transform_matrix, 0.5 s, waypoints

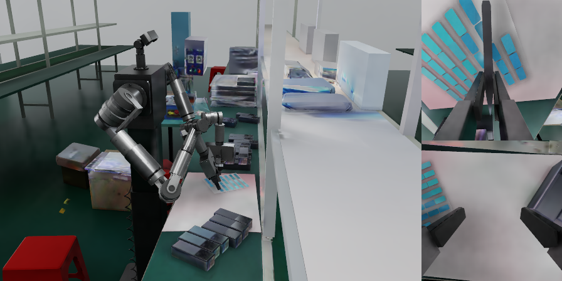R 390 -197 116, 41 3 -91, 8 -100 0, 72. L 372 31 67, -1 1 -100, -100 5 1, 9. Camera 521 -1774 903, -10 93 -34, 99 11 0
right matrix: 0.907 0.081 0.413 0.390 0.074 -0.997 0.034 -0.197 0.414 0.000 -0.910 0.116; gripper: 0.072
left matrix: -0.045 -0.999 -0.011 0.372 -0.999 0.045 0.011 0.031 -0.011 0.012 -1.000 0.067; gripper: 0.009

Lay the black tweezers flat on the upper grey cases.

right matrix: 0.907 0.080 0.413 0.390 0.073 -0.997 0.033 -0.197 0.414 0.000 -0.910 0.116
left matrix: 0.443 -0.896 -0.012 0.405 -0.896 -0.443 0.003 0.129 -0.008 0.009 -1.000 0.120; gripper: 0.000
